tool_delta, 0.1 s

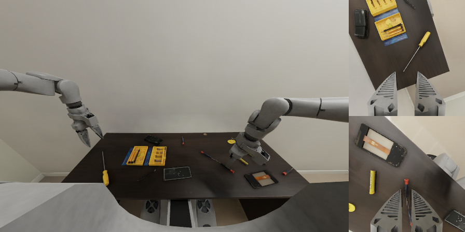R 327 546 360, -8 99 11, -77 0 -64, 29. L -498 443 450, 0 100 0, -35 0 -94, 69. Base. Camera 592, 0 50 86, 100 0 0

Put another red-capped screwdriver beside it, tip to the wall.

R500504503499500500501 L500500500500500500501 B500500500
